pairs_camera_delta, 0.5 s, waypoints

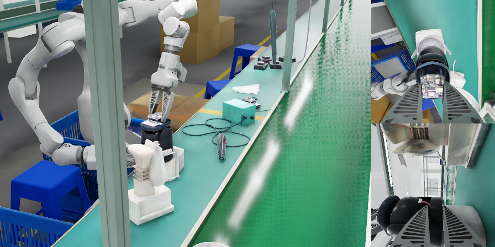R -158 127 1761, 97 1 -23, 7 94 32, 31. L -105 -28 1738, -22 97 6, 77 21 -60, 50. Camera 888, 0 -93 -38

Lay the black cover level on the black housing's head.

R: position x=+0 y=+0 z=+0 rotation rx=+0.0 ry=+0.1 rz=-0.1 grip=-31 | L: position x=-1 y=+6 z=+5 rotation rx=+0.2 ry=-0.3 rz=-0.1 grip=-6
